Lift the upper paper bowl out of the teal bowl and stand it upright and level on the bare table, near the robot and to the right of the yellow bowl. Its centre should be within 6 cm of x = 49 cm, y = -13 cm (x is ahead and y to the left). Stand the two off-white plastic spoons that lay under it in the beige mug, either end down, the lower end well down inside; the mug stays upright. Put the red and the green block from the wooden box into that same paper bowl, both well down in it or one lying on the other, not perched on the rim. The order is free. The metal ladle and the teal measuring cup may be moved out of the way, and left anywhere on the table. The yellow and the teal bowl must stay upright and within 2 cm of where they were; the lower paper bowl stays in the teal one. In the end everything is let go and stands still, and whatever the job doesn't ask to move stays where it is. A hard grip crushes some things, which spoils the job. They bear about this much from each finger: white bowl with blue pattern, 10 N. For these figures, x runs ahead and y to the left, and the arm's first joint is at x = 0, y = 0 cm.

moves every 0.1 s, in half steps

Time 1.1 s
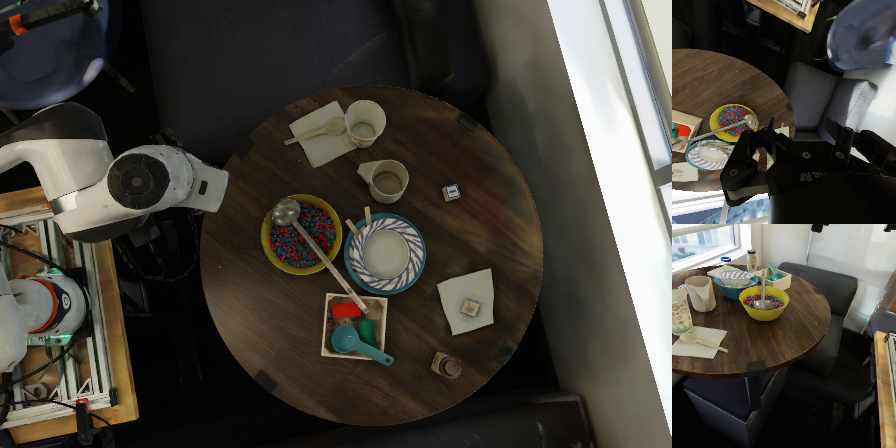C582 R435763313495596526457474586087e328697250

R523516488496494494460
R546532478493488489460
R570546468489484485460
R562542469489486487460
R566544467489482485460
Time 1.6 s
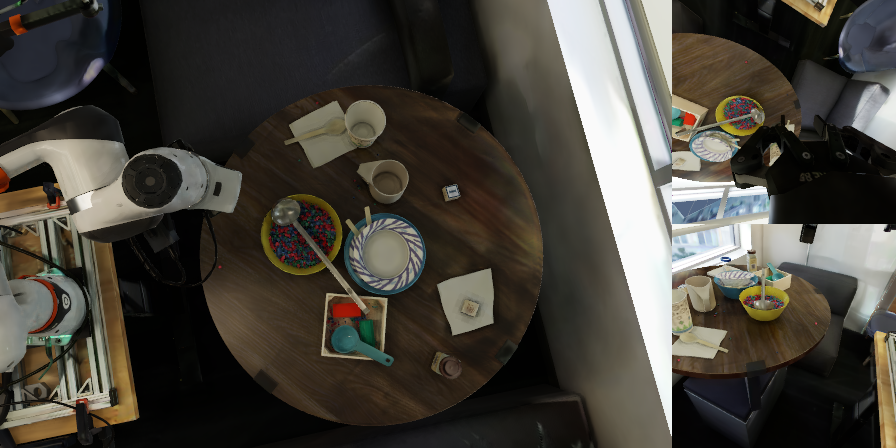C582 R443768310500598522450481585049e331696251

R571544462486480481467
R573544462486478479477
R575546458482474475487
R577550458480472474500
R563540465482474477500
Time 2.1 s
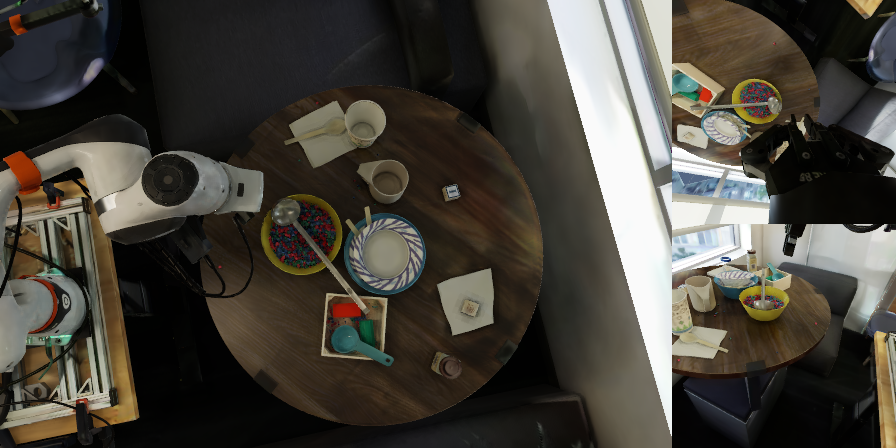C582 R456777304511599513437497578021e337696253

R565542465482474477500
R569542462482472475500
R561536465484474477500
R563540463482474475500
R569542460482472473500
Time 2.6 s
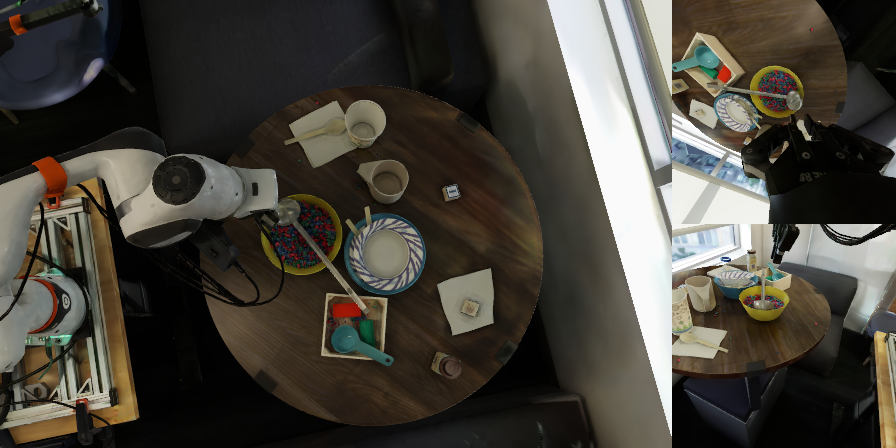C582 R468784299524597505427515567021e342696255

R559536465484474477500
R563540463482474477500
R569542462480472476500
R560536467482474477500
R563540465482474477500
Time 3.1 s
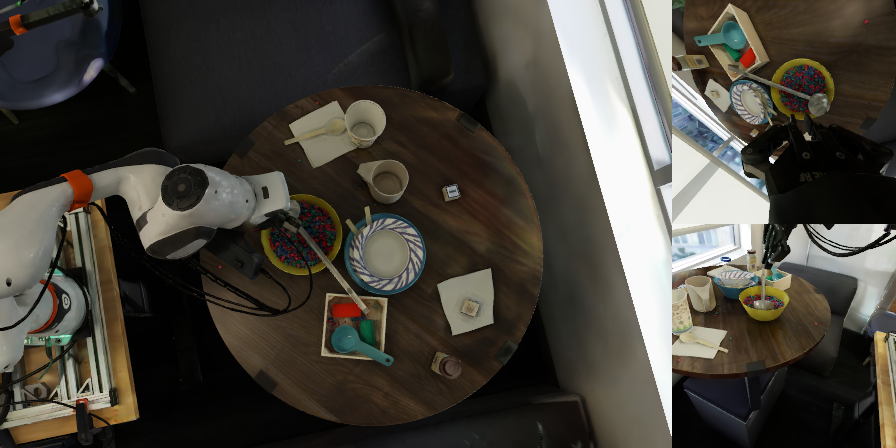C582 R479792293538592500421533552021e348697257

R569542462482472475500
R562536467484474477500
R563540465484476479500
R567542465482476479500
R571542464484476479500
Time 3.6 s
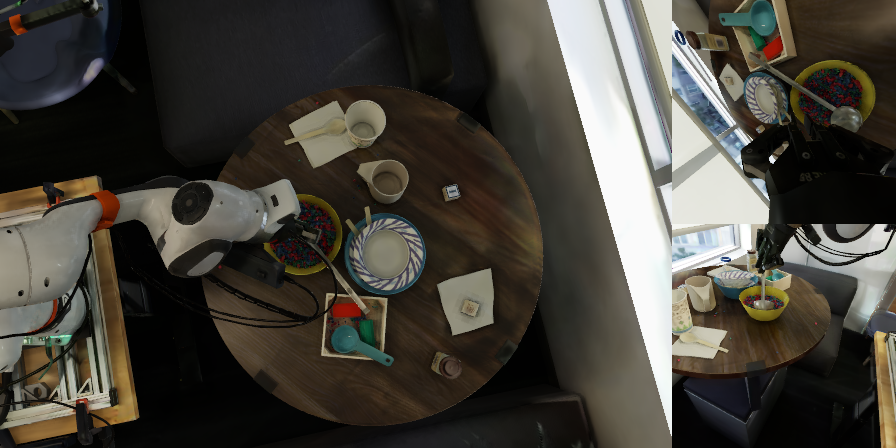C582 R490799287551586497420549536021e356699258

R568542468486480481500
R562536473489484485500
R557526479491488489500
R551516484493492491500
R545510486495494490500
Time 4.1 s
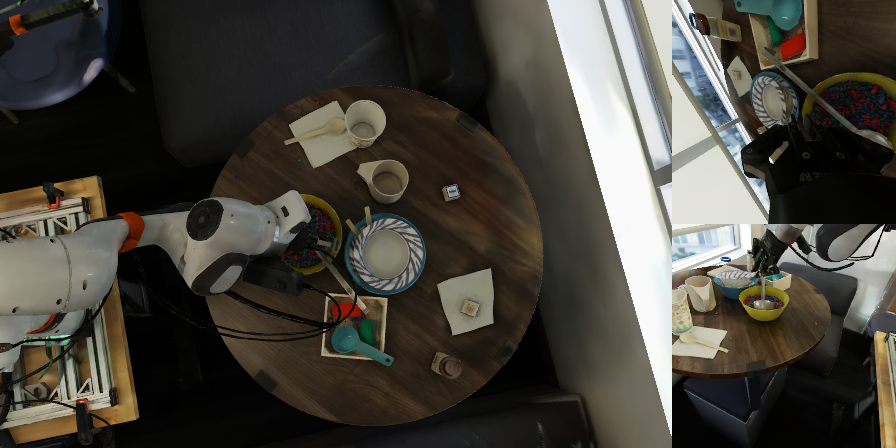C582 R499807283558582497421557524021e365702258

R539508489497496490500
R535506489497496492500
R531506489497496492500
R531504491498496494500
R529504492498498494500
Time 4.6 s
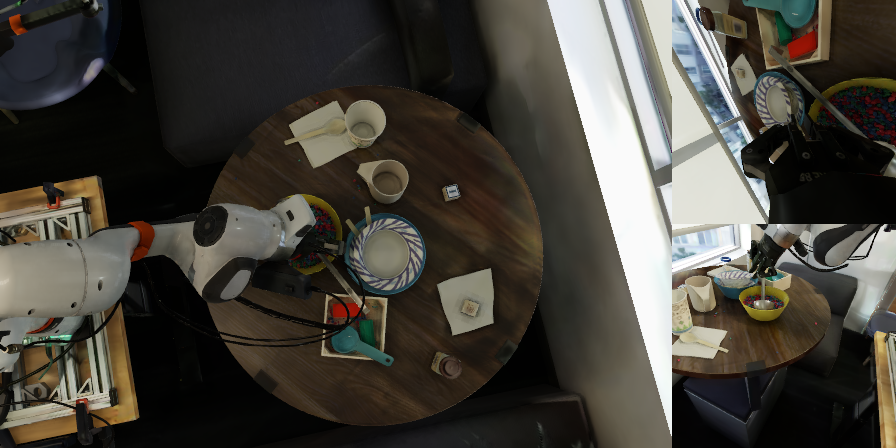C582 R502809281560580498422559521021e369703258

R525502492498498494500
R522500494
R518498497
R514496499
R514494501
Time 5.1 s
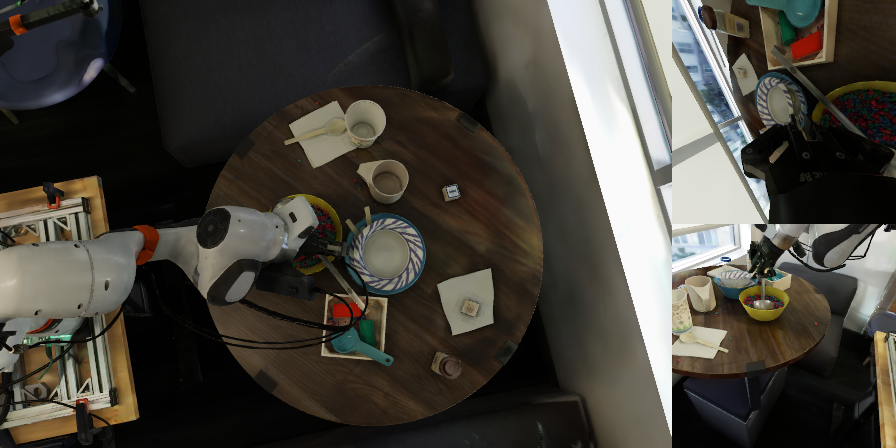C582 R504809281561579497423561519021e370704259

R512494499
R510496499
R506498502
R504500502
hold
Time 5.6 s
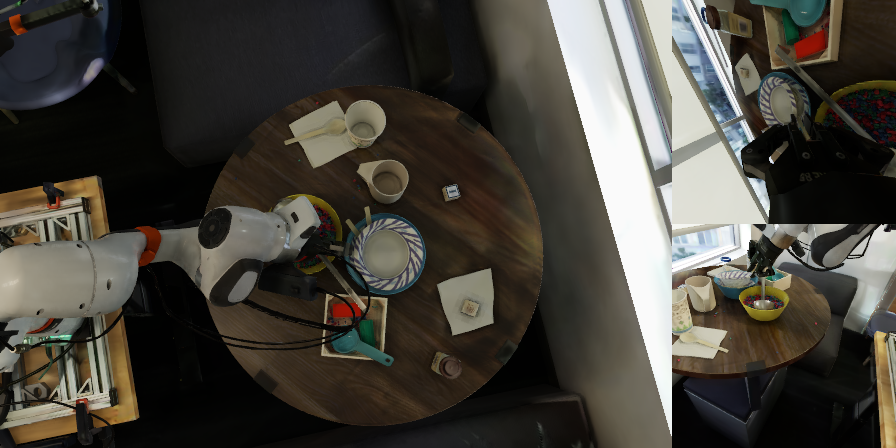C582 R505809281562578497424561520021e371704259

hold
hold
hold
R514516497502496500500
R528530496502494500500
R530534494502492500500
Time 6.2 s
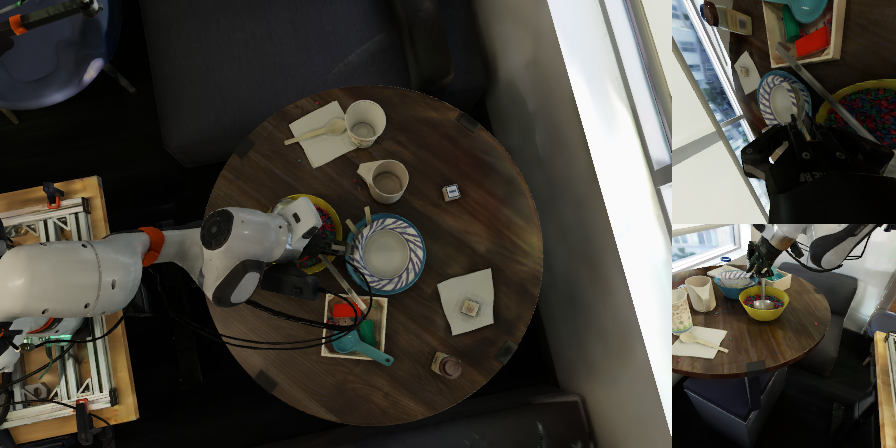C582 R507810281563578499424562519021e373705259

R535538491502494500500
R534536493
R532532495
R528526498
R526520496
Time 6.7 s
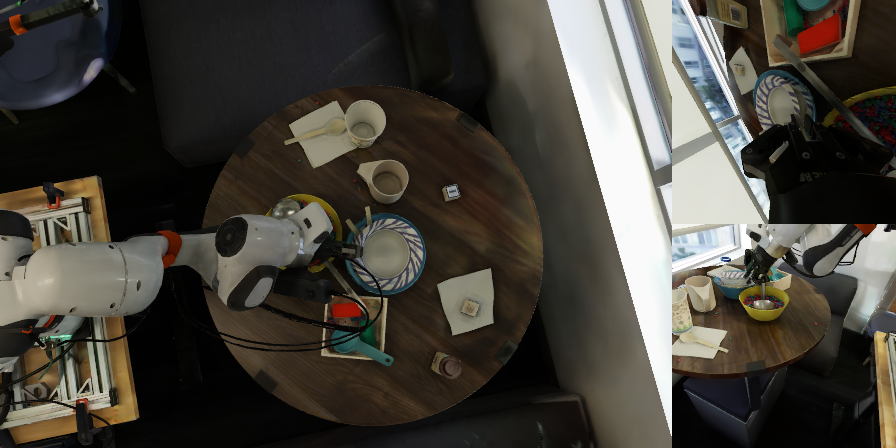C582 R511817280563578500423562518021e380709260

R520514496
R518512497
R516512497
R516514497
R516514497
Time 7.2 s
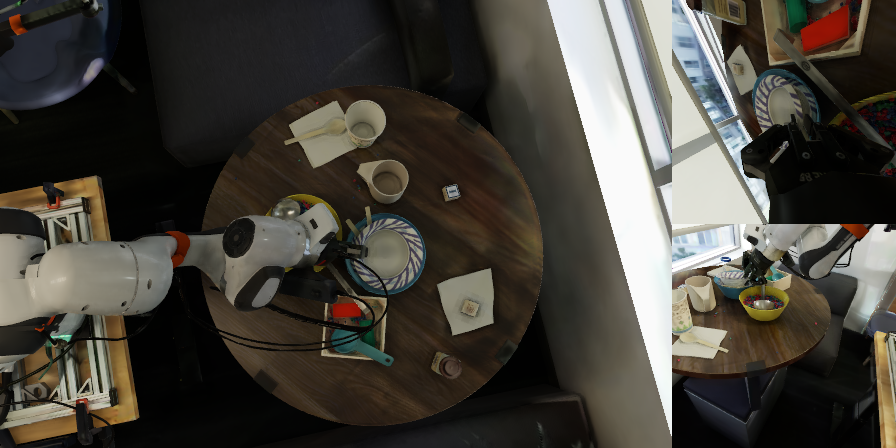C582 R514819280563578500423562518021e383711261

R512510497
R510506497
R506502498
R504500498
R502498496
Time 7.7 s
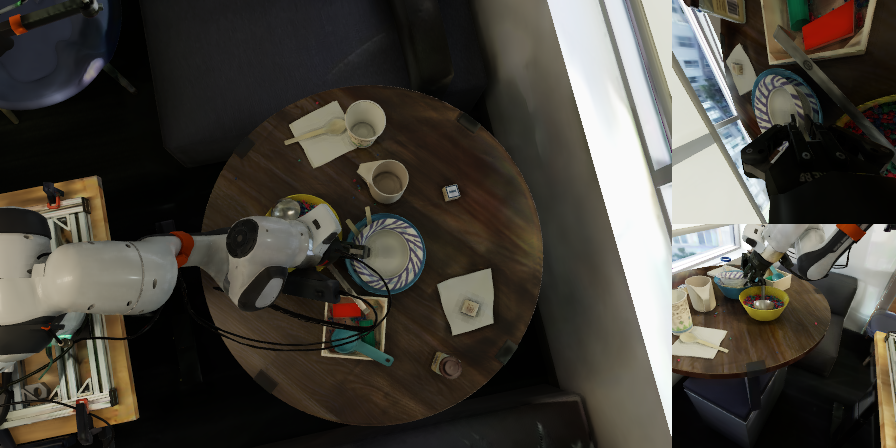C582 R515821280563578500423562518021e384712261

R502498496
hold
hold
hold
hold
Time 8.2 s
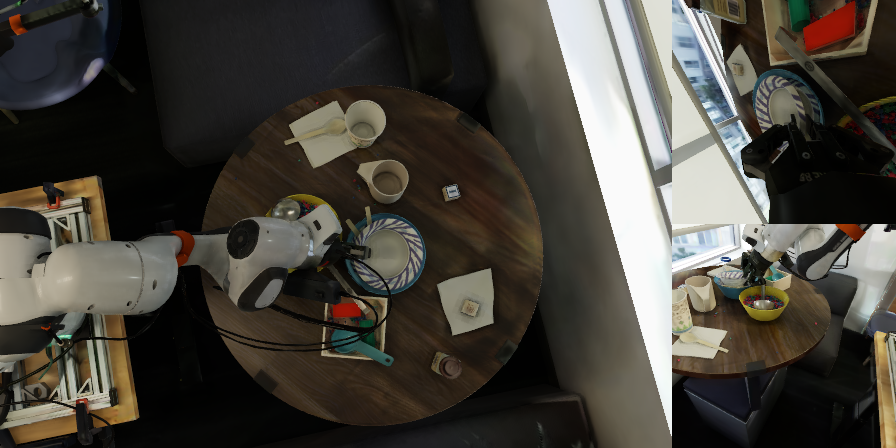C582 R515820280563578500423562518021e384712261

hold
hold
hold
R498502502
R498502504
R498502504
